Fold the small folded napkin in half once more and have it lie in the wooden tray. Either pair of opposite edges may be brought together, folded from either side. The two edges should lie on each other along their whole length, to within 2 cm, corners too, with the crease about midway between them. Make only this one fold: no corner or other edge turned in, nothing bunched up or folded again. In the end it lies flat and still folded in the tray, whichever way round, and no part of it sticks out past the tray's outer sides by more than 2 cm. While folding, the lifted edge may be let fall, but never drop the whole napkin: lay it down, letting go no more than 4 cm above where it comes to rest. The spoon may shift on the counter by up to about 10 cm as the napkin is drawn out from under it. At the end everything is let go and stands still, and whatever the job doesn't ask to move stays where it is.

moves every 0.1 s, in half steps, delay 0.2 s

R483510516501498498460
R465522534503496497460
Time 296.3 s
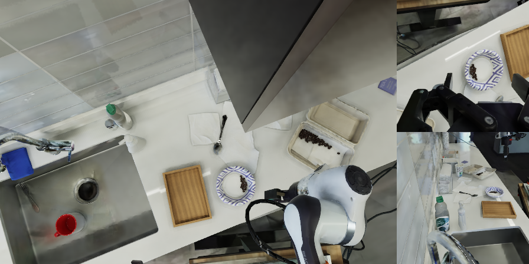C579 R560763241472594483404473511088e574672136

R445534553506494493460
R432540564506494493460
R426544568505494491465
R426542570504496493475
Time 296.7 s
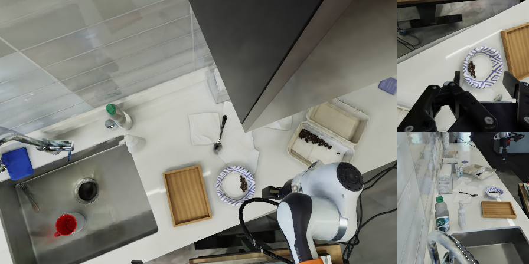C579 R556766245474595484404475508063e574671140

R427538575504496493484
R428536577504498493493
R428534579506498493500
R428536579506498493500
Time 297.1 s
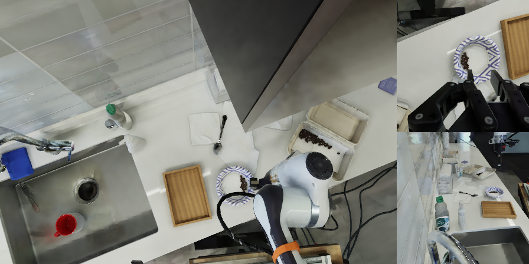C579 R545773254479597486402479502032e571669151

R426536579506496493500
R426536579504496493500
R426538579504496493500
R428538579504498493500
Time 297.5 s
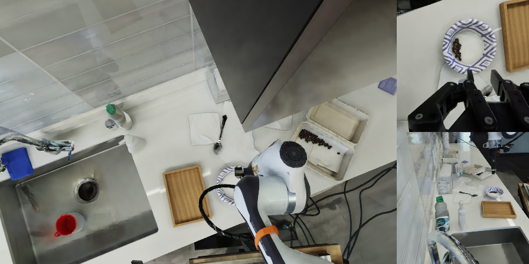C579 R537778262483598489402483499032e569668161

R429540580505498491500
R431540582507496490500
R431540582507496490500
R429540582507496490500
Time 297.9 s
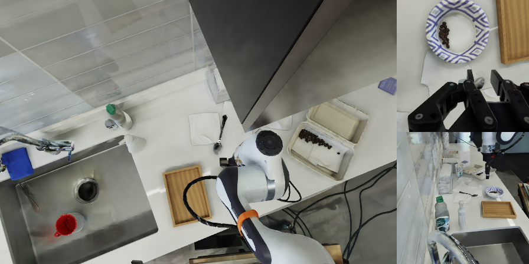C579 R526784271486599490401486496032e564669173

R429540582507496490500
R431540582507496490500
R431540582507496490500
R429540582507496491500
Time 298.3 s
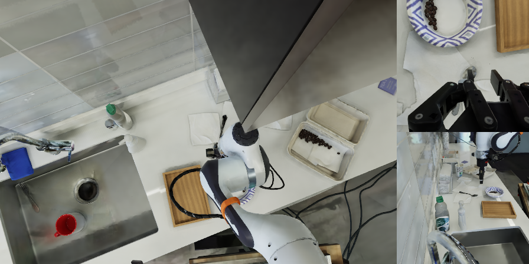C579 R517790281491599493401490492032e560671184

R429540582507496491500
R429542582507496491500
R428544584507496490500
R429546582507496490500
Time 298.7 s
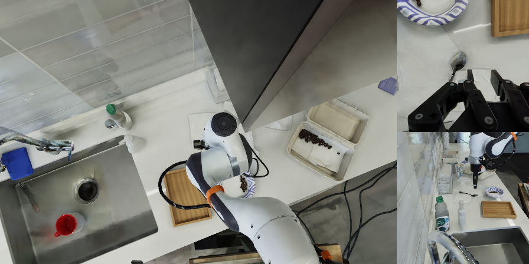C579 R507796290495600496401494488032e555676195

R434550577506496493500
R443552569505498495500
R454548560
R465538550
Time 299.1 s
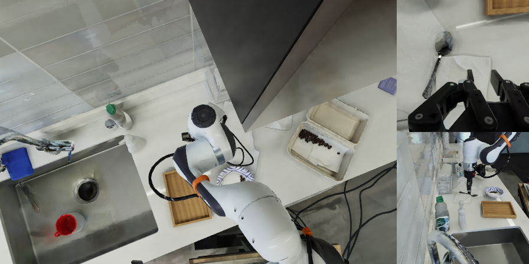C579 R498803298499600498401498485032e549683205

R471532542
R477524537
R481520532
R484516529
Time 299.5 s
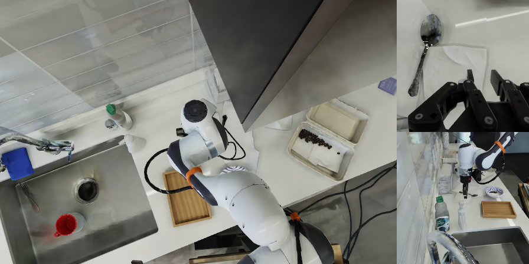C579 R493809303499600498401499484032e546688211

R484516527
R485514525
R485516525
R487514523
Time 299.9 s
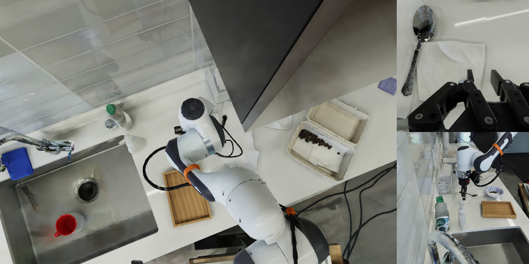C579 R491812305499600498401499484032e544691214

R490510522
R493504519
R495500517
R496498515
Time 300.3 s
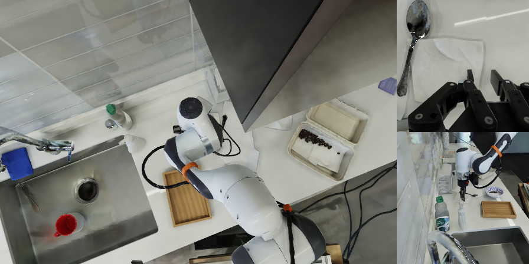C579 R490814306499600498401498484032e543693215

R496498513
R497500512
R500502508
R500502506
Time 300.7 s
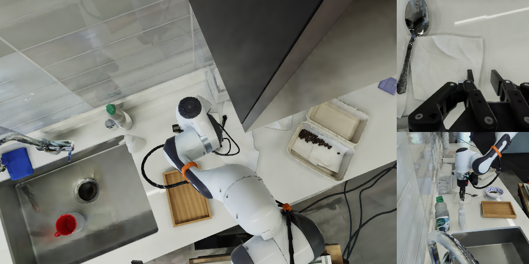C579 R489814307499600499401499485032e543693216

hold
hold
hold
hold
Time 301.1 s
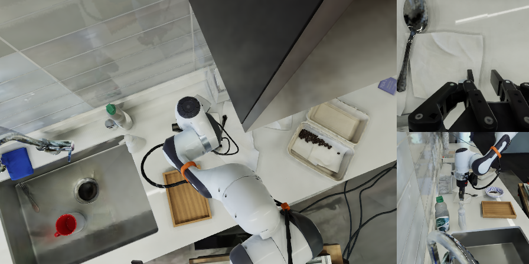C579 R489814308500600500401500485032e542694216

hold
R501510498
R501518498
R501520498
R500522500
R502522501
R502518501
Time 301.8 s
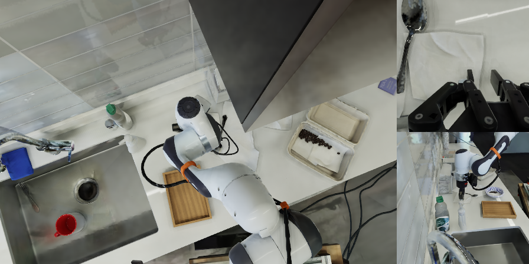C579 R489816308500600499401500485032e542695217

R502518501
R500518500
R500514500
R500510500
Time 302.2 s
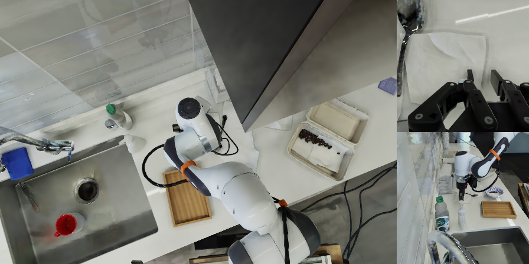C579 R489819308500600499401500485032e542696218

R500504500
hold
hold
hold
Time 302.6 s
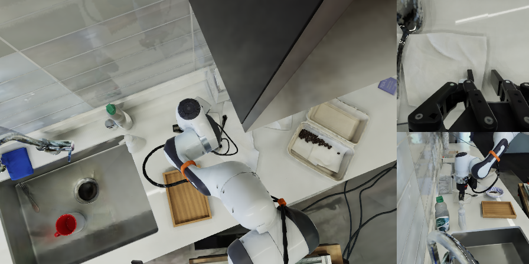C579 R489820308500600499401500485032e541696218

R501502498500502500468
R501504498500502500468
R501504498500500500470
R501504498500500500480
R501504498500500500489
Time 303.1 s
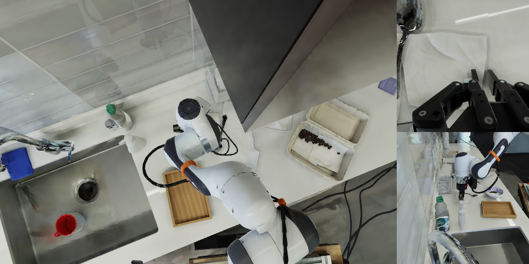C579 R489820309500600500401500486016e541696218

R501504498500500500492
R501502498500500500492
R501502498500500500492
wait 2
R501488498
R501474498
R501454498
R501436496
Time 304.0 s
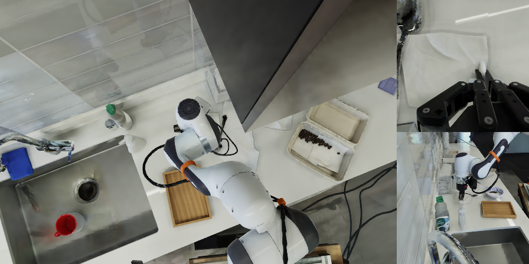C579 R489821309500600500401500485008e541696218

R503404490
R504378480
R503354468
R501340459494500498492
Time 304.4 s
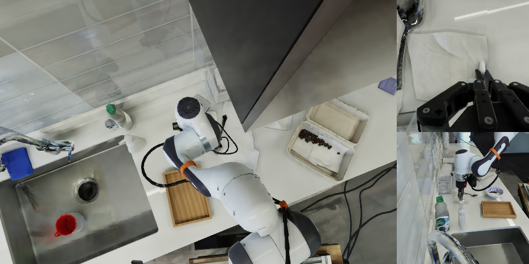C579 R488814310499600502401499485008e542694216

R496342441494502498492
R492348427494502498492
R485386406492500500492
R483420391492498500492
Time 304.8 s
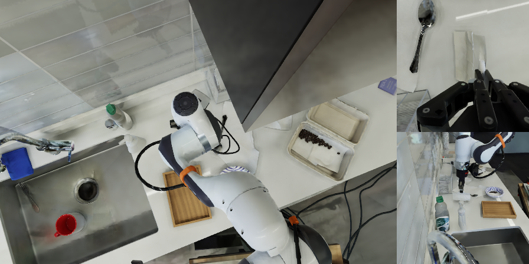C579 R488793308500600503401500485008e545687209

R485452385492496500492
R487476378492496500492
R488486374492498500492
R489490372493498502492
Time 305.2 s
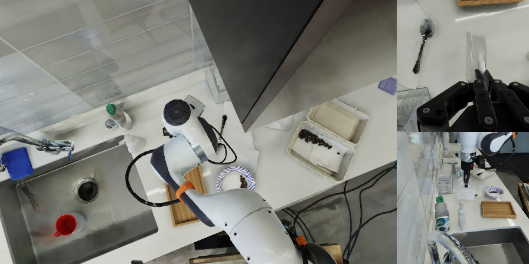C579 R484781298501600503401501484008e547680200

R493490394
R492488398497498503492
R490490397
R484490389499498504492
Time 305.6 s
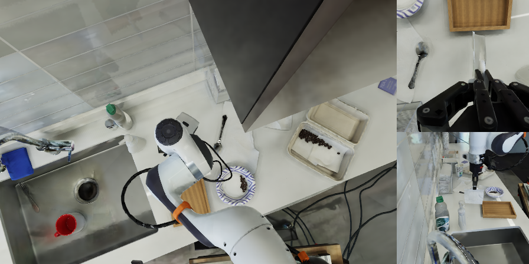C579 R480781284502600500402502482008e548676193

R486490402
R487490401499498504492
R487490399499498504492
R485490392499496504492
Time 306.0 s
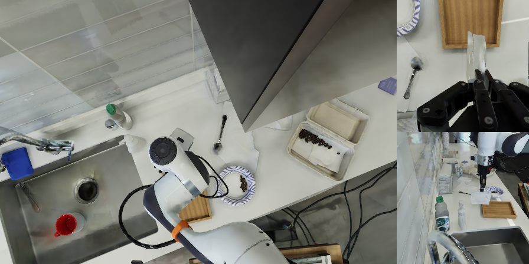C579 R477781272502600500402502481008e550674186

R489492407
R488492403
R489492401499498504492
R486494394
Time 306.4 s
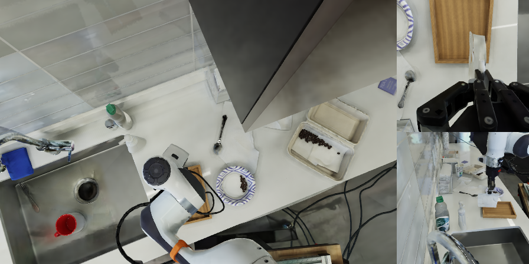C579 R473781258502600500402502478008e552671179

R490492410
R501518423
R514544435499500504492
R518544451
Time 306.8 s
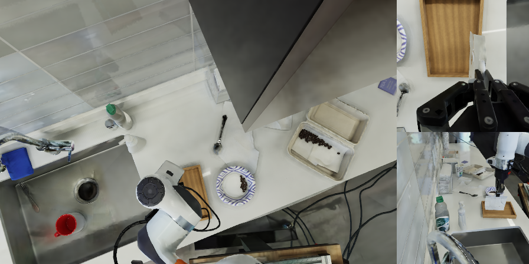C579 R470781248502600500403502477008e553670175

R540550468
R555548482
R549532489
R561534499
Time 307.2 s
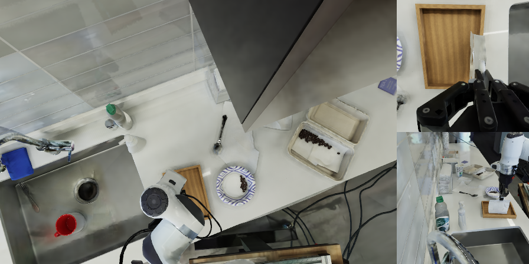C579 R473788243501600500403501477008e554670173

R570536503
R558526502
R562536501
R560540501
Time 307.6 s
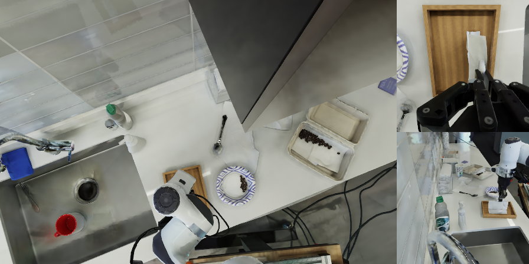C579 R480796244501600500402501478008e555670174

R549532497
R544536498
R538536498
R535538500
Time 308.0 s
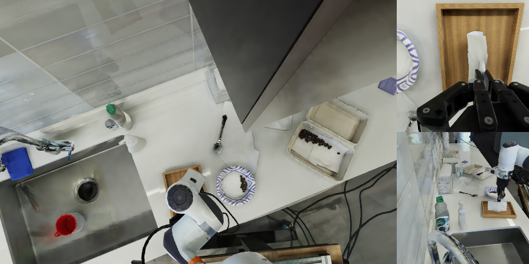C579 R487802245501600500402501479008e555670175

R529532500
R525530501
R518526501
R516524501
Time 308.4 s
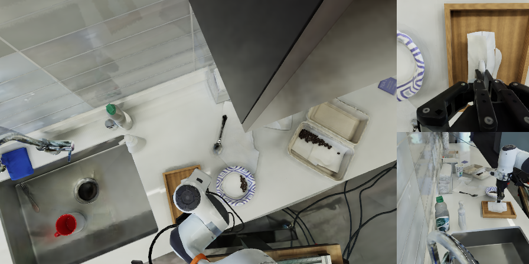C579 R491807245501600500402501479008e555670176

R516522501
R516522502
R516520502
R516520502
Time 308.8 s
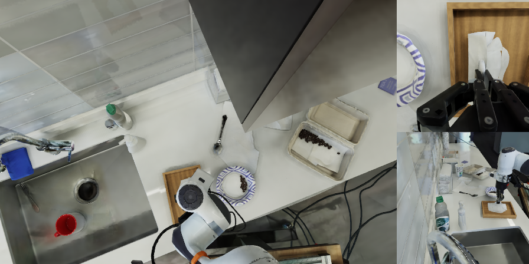C579 R493810245500600500402500479008e554671178

R514516502
R512510501
R512506501
R510502501
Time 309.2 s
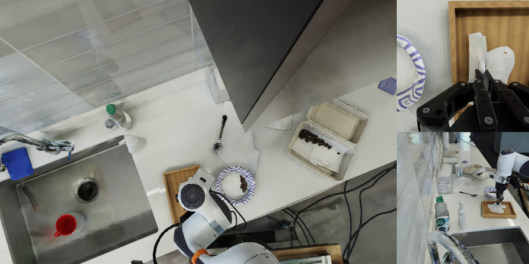C579 R493812246500600500402500479008e554671179

R510500501
R508500500
R507500498
R501498496
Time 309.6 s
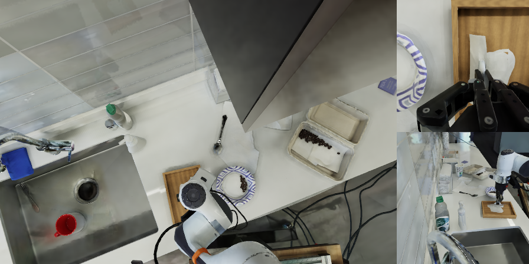C579 R494813246500600500402500478008e553671180

R499498496
R497496495
R499496498
R499496498
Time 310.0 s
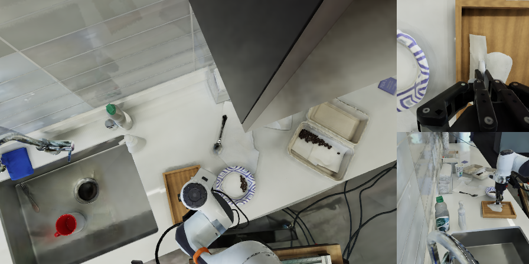C579 R495813246500600500403500477008e554671180

hold
hold
hold
hold
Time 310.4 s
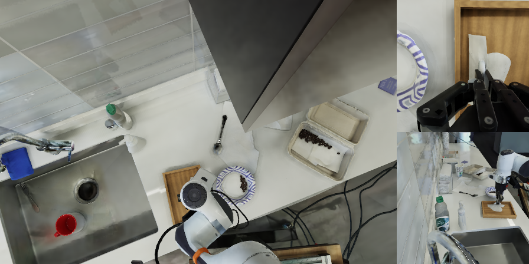C579 R495813246500600500403500477008e554671180

hold
hold
hold
hold
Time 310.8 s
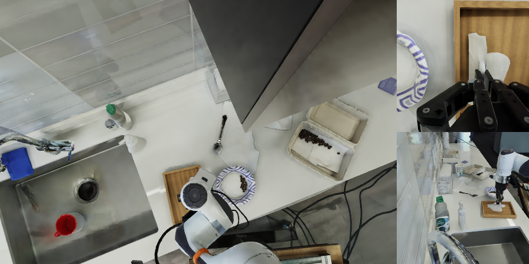C579 R495813246500600500403500477008e554671179

hold
R490484497
R481468495
R467462493
R457460490
R449474488
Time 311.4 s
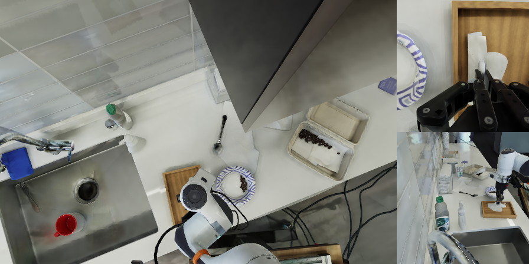C579 R493811245499600500403499477008e554671178

R444490484
R450512486495504496492
R460526488495504495492
R468536495495504495492
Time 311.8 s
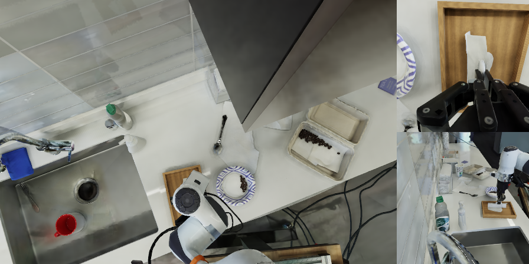C579 R487807244498600502403498475008e554670176

R473538501495504495492
R476536506
R474534509
R474532509
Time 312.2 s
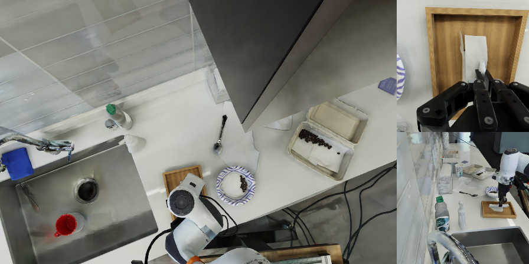C579 R485810241499600500403499476008e552671178

R474532509
R474530509
R476526510
R479520509
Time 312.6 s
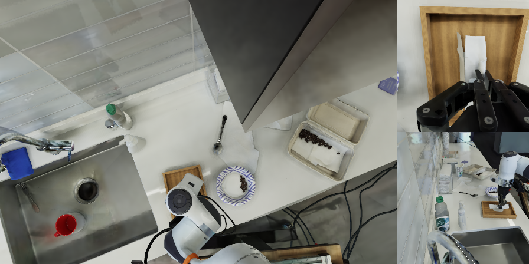C579 R484813241499600499403499476008e551672181

R481516509
R483512510
R483512510
R483512510
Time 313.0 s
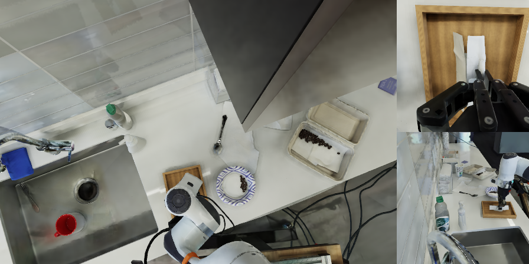C579 R483814241499600499403499476008e550673182

R485512508
R490510507
R496508507
R501502504
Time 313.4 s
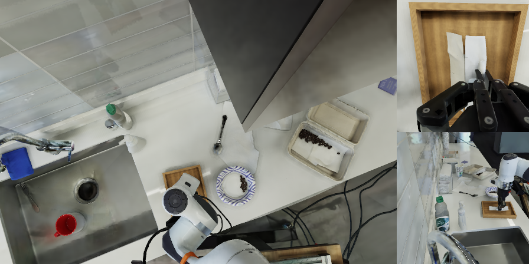C579 R481815242500600499403500477008e548673183

R503498503
R504496501
R502496499
R503496497
